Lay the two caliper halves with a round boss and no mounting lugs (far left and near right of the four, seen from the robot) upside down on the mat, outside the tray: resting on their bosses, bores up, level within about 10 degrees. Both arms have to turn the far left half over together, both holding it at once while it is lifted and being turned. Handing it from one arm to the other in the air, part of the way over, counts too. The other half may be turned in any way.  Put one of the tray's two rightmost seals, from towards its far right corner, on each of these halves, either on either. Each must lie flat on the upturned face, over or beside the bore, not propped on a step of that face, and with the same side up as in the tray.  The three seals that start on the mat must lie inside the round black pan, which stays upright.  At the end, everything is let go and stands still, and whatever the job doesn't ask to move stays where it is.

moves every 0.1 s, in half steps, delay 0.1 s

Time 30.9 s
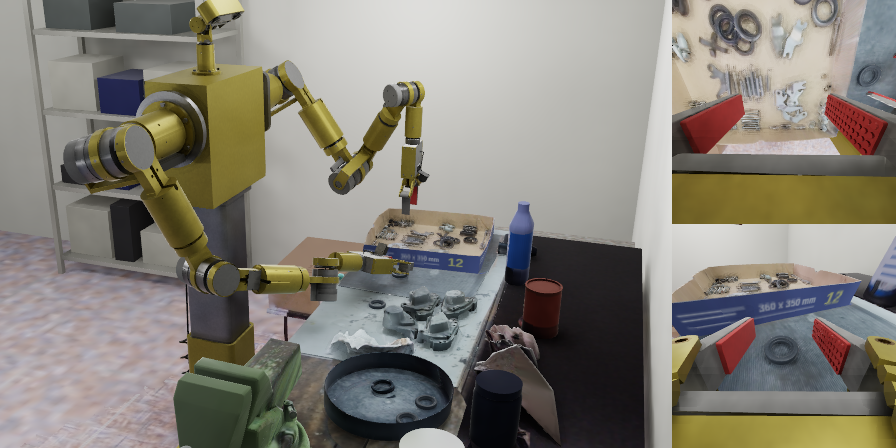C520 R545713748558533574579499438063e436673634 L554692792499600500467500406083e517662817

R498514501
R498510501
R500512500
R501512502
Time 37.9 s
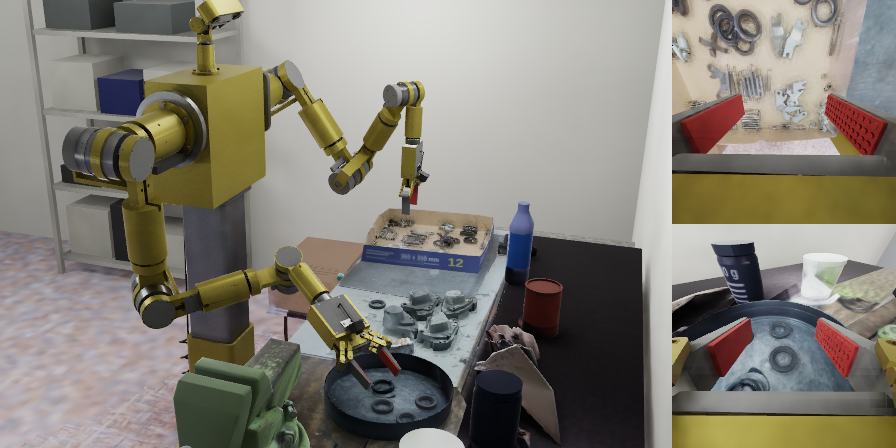C520 R523704581556544429421500438068e404687626 L554692792499600500467500406083e517662817

R503470501
R500472500
R500486500
hold
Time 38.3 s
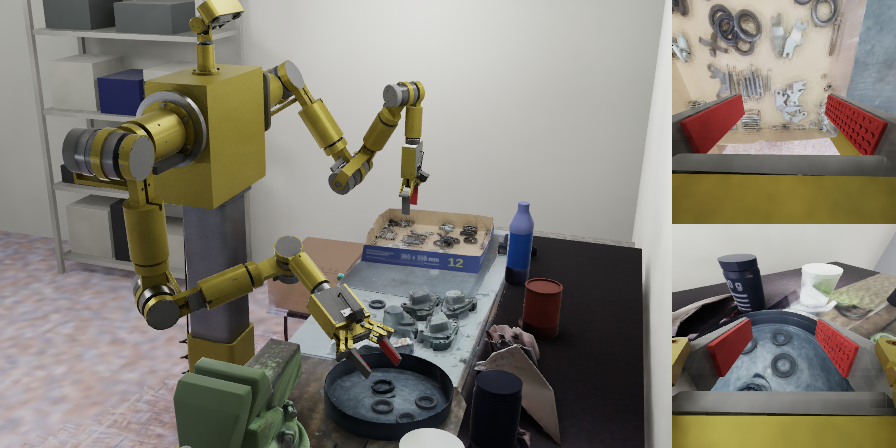C520 R523699581556543429421500438068e406687624 L554692792499600500467500406083e517662817

hold
hold
R503502503501498502500e502500499
R510506511503496503500e509498497
R520510520507494506500e519496495
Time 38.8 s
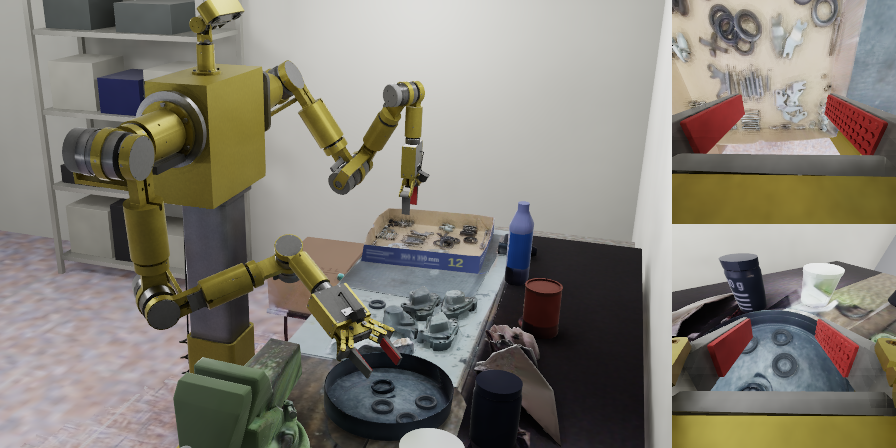C520 R524699582556544430422500437068e407686623 L554692792499600500467500406083e517662817

R529512532509490507500e528492494
R538514546512486509500e533490492
R542516557513482512500e542486491
R546514568514480514500e550482490
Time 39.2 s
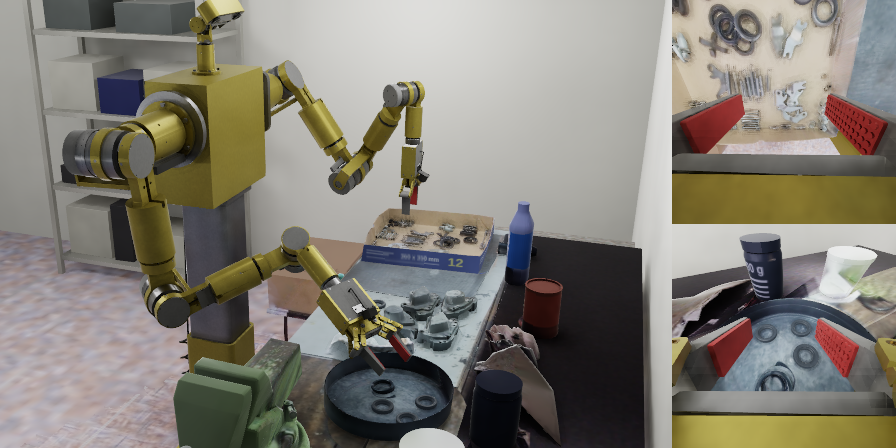C520 R531702591559554440428501430068e413684622 L554692792499600500467500406083e517662817

R548512580514476516500e554478491
R547508589513470519500e556474490
R542504598513468519500e557472488
R536500604513466519500e559468487
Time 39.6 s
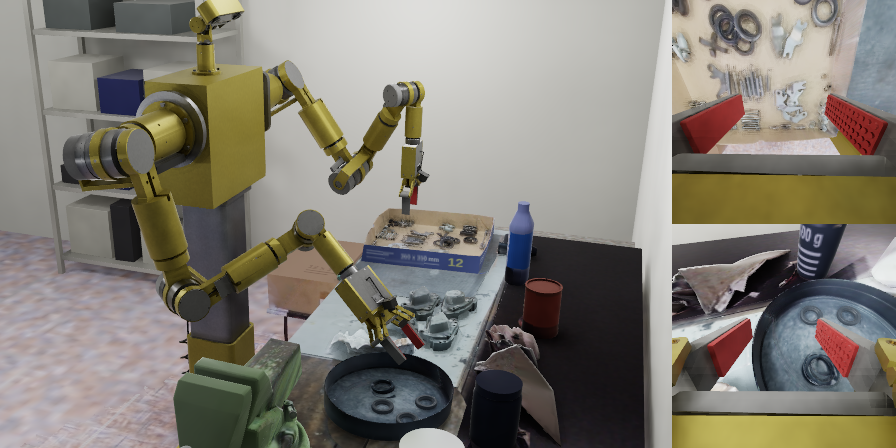C520 R541706609561568459444500417068e424680620 L554692792499600500467500406083e517662817

R528496607509464520500e560464489
R521490609508462521500e558460489
R510486609507460519500e556460490
R499482603506460517500e550460490
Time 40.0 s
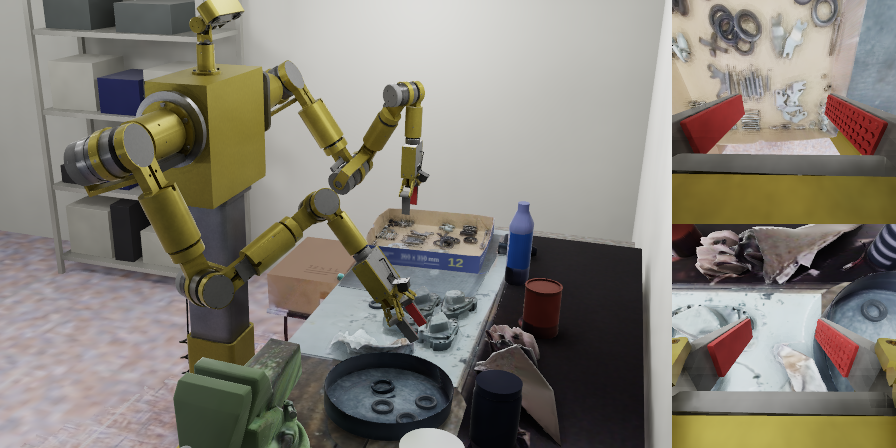C520 R546705634558580482470500404068e437672618 L554692792499600500467500406083e517662817

R491482597504460518500e548458491
R484480589502462518500e549456493
R476480579500464517500e543456495
R474480569499466515500e537460495
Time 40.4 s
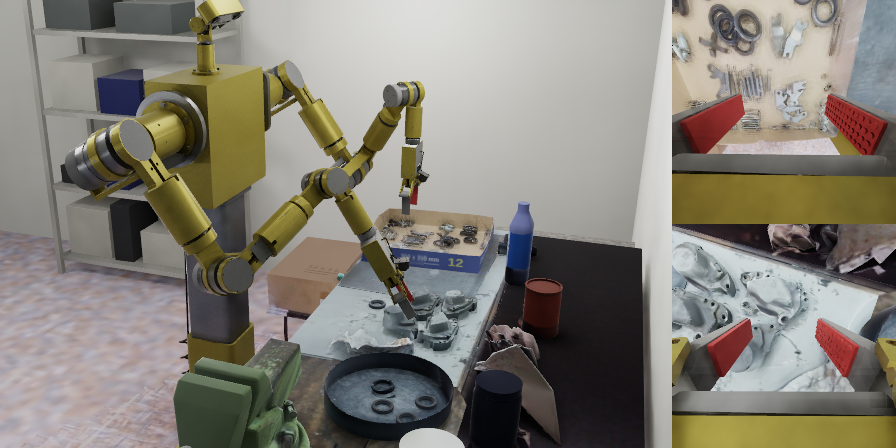C520 R543702655548588501501501400068e447663616 L554692792499600500467500406083e517662817

R472482557500470513500e530466495
R474482546499474509500e524470496
R478486534498480507500e520476497
R483490523500486506500e515482499
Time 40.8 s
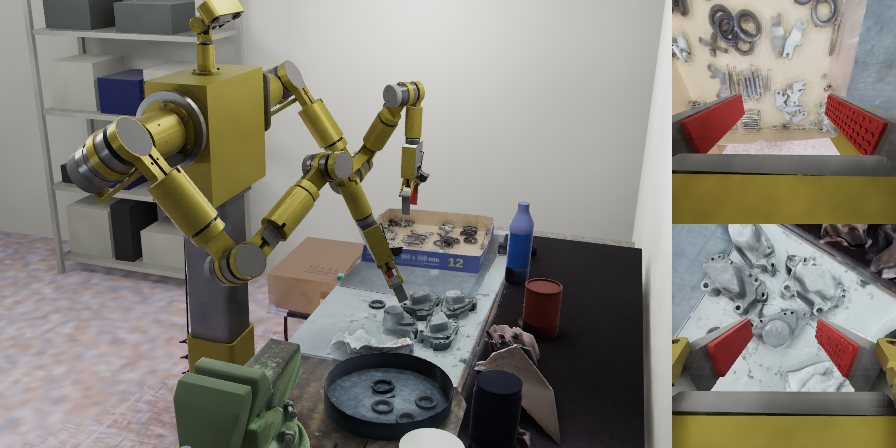C520 R536699667538592510523502403068e453656615 L554692792499600500467500406083e517662817

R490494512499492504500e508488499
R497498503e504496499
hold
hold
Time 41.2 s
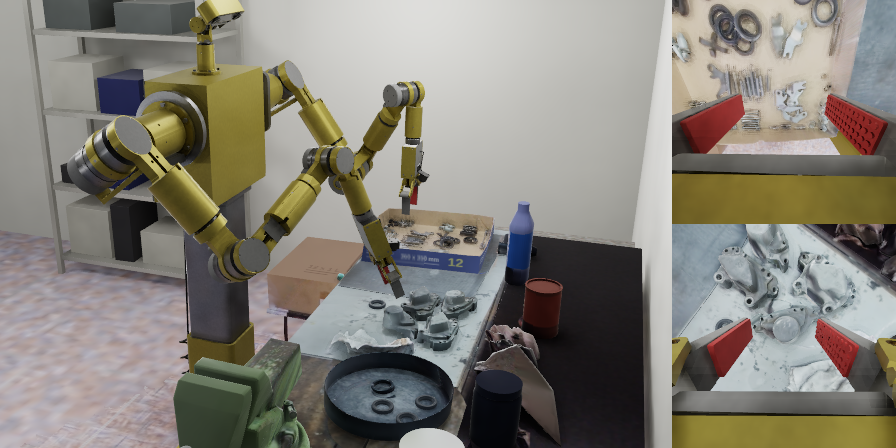C520 R534697670535593512527502404068e455654615 L554692792499600500467500406083e517662817

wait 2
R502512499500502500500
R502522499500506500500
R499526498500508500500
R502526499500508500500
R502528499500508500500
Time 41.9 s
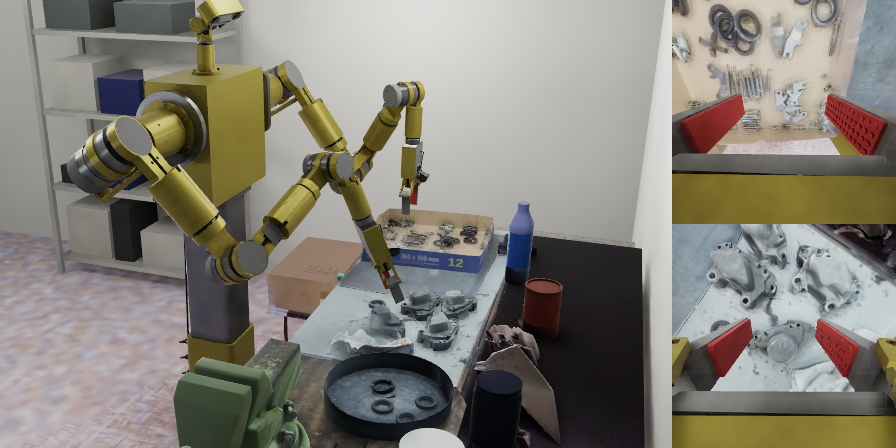C520 R535701670536593511524502403068e454655616 L554692792499600500467500406083e517662817

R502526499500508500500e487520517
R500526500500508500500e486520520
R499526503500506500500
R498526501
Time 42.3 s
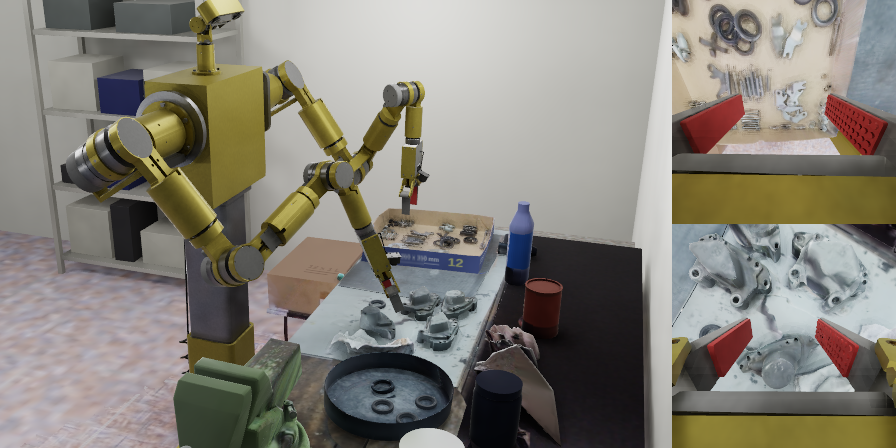C520 R535707670536593508518502402068e451659618 L554692792499600500467500406083e517662817

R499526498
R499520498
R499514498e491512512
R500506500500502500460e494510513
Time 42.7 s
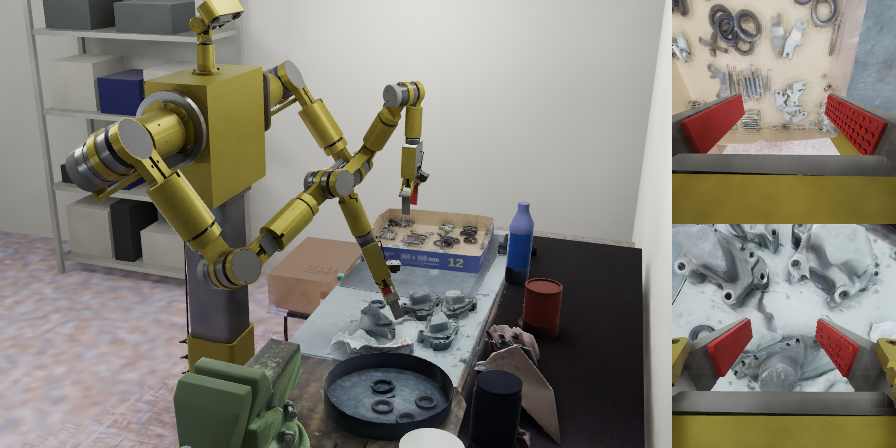C520 R536712670537593508517502402069e450661618 L554692792499600500467500406083e517662817

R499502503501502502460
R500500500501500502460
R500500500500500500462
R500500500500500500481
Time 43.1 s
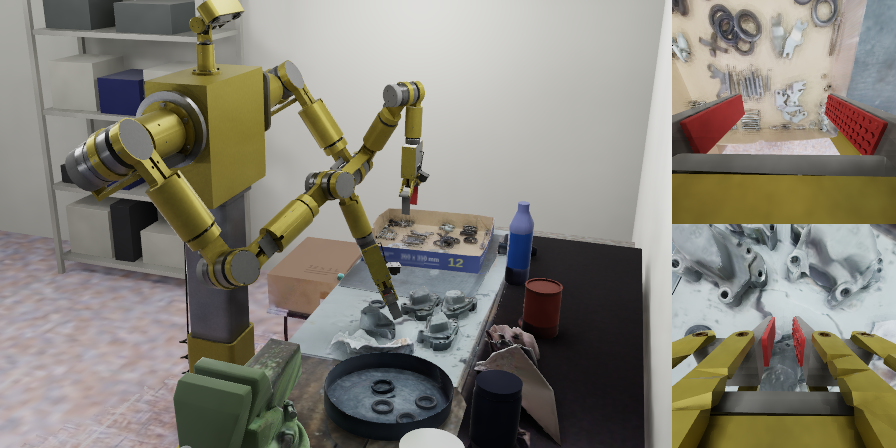C520 R535713670536593508516502401011e449661620 L554692792499600500467500406083e517662817

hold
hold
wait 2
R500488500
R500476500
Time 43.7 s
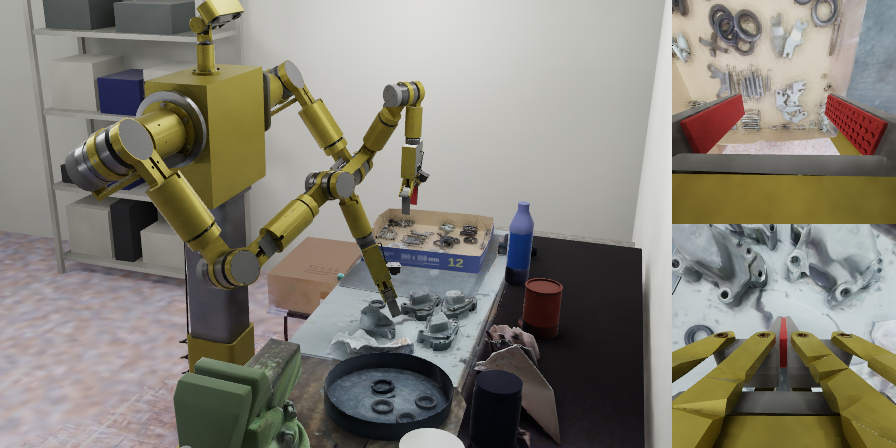C520 R535713670536593508516502401000e449661620 L554692792499600500467500406083e517662817

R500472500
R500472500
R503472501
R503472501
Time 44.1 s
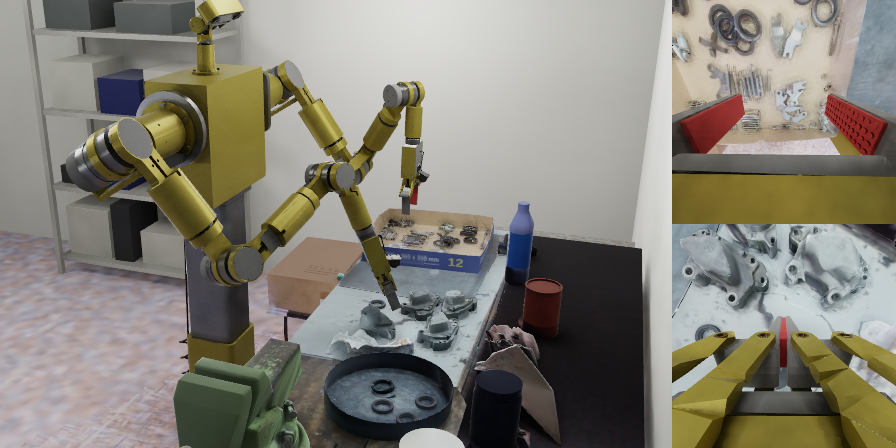C520 R535708669536593507517501401000e451660620 L554692792499600500467500406083e517662817

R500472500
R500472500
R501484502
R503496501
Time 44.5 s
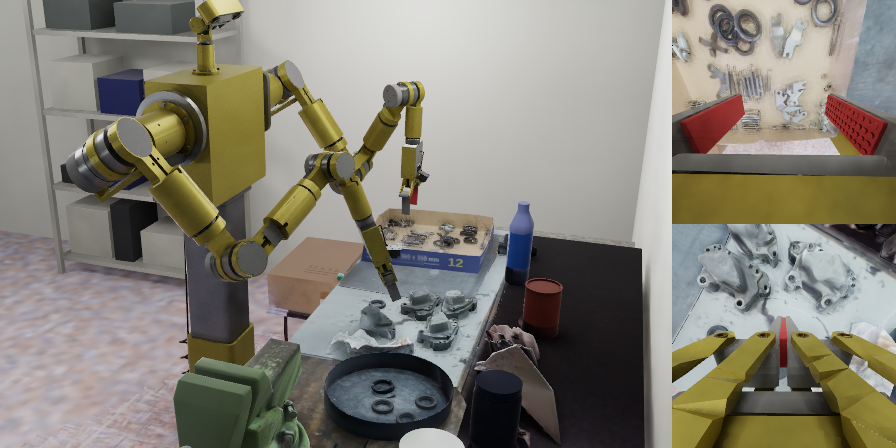C520 R535701669536593507517501401000e453657621 L554692792499600500467500406083e517662817

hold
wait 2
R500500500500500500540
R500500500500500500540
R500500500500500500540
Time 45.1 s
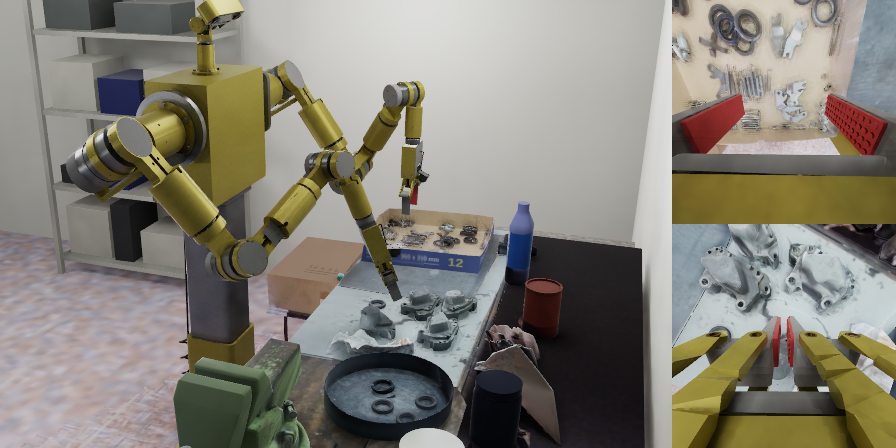C520 R535701669536593507516502401016e453657621 L554692792499600500467500406083e517662817

R500500500500500500540
R500500500500500500530
R500500500500500500519
R500500500500500500507
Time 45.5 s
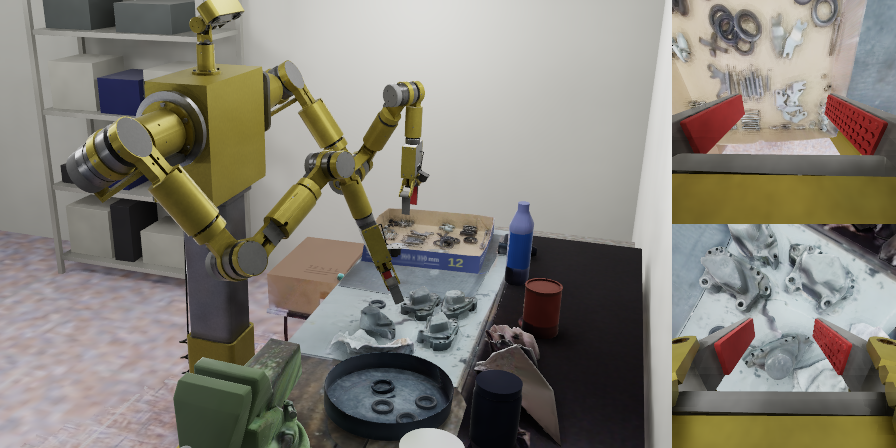C520 R535701669536593507516502401066e453657621 L554692792499600500467500406083e517662817

hold
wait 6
R484504502496490506500e504494494
R445514501490468521500e517474483
R420516495486454533500e527458475
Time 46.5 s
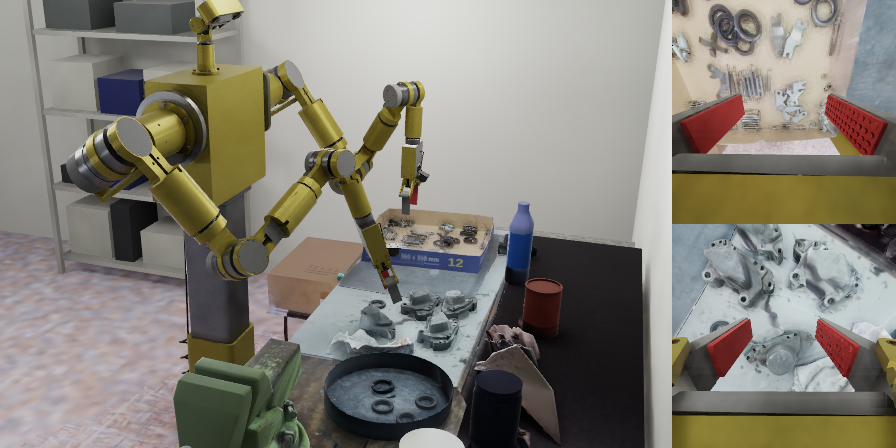C520 R532702670531595509524501403069e454655620 L554692792499600500467500406083e517662817

R436508489488466526500e524462483
R478500493497488510500e510484492
hold
hold
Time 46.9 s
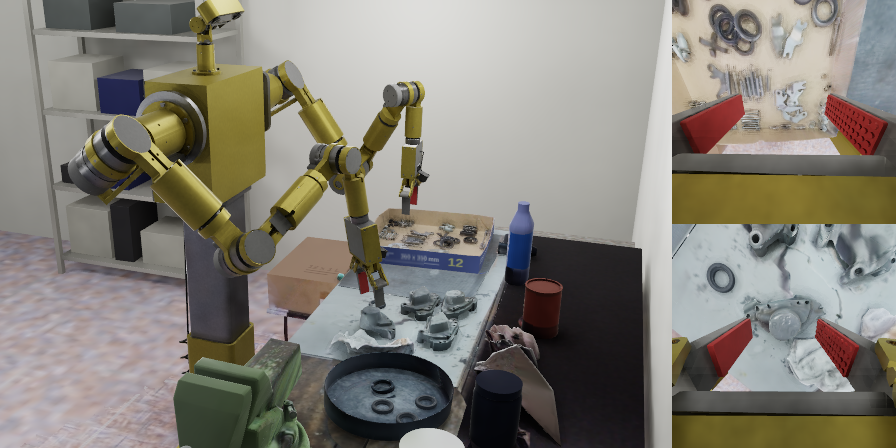C520 R521704669515599507543500410069e458650617 L554692792499600500467500406083e517662817

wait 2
R500510500
R500522500
R499526498498502501500
R499526498
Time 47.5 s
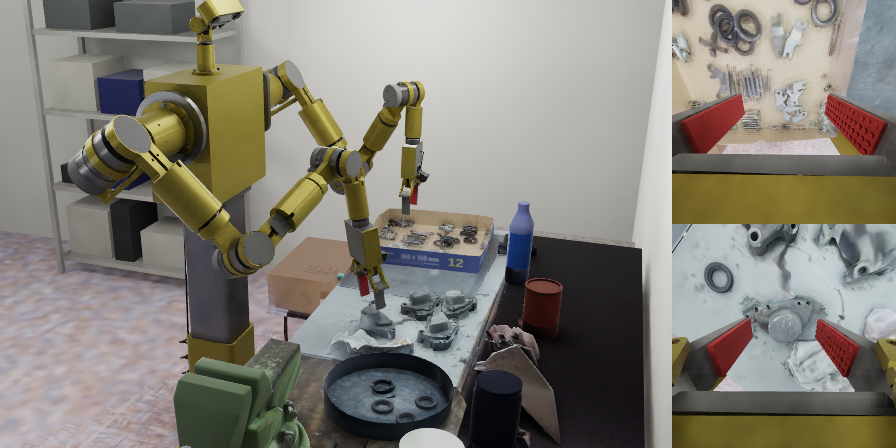C520 R522706669515599508542500409069e457651616 L554692792499600500467500406083e517662817

R498526501e496504489
R498524501500502500500e496504489
R499518496
R499514498
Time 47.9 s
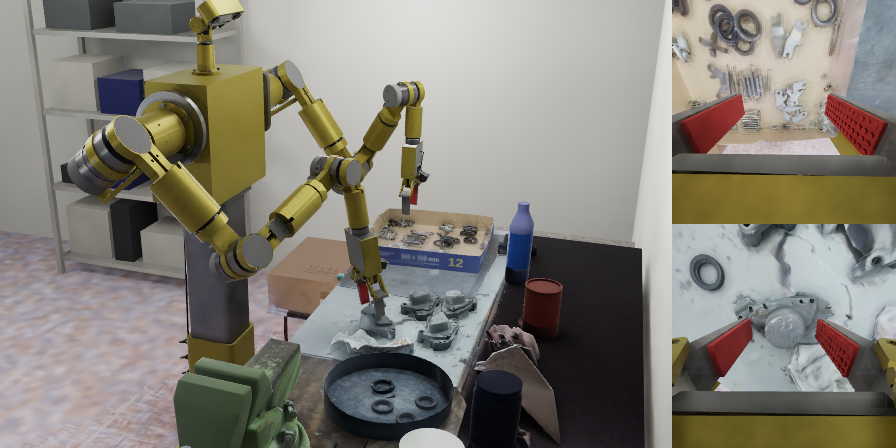C520 R522711669515599507541500409069e456652616 L554692792499600500467500406083e517662817

R500508500500500500460
R500502500500500500460
R500500500500500500460
R500500500500500500460
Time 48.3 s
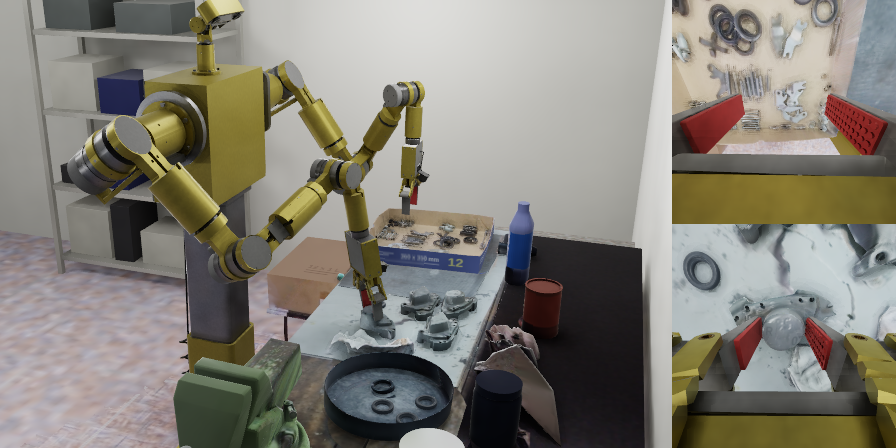C520 R522712669515599507541500409048e456652615 L554692792499600500467500406083e517662817

R500500500500500500460
R500500500500500500460
R500488500
R498476501
